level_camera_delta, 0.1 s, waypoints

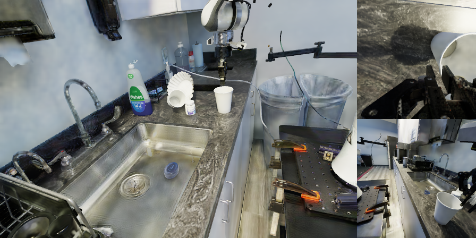R 172 295 884, -6 99 -12, -32 -13 -94, 18. Camera 569, -6 46 88, 99 14 0

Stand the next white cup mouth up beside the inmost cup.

R464454487521491496499
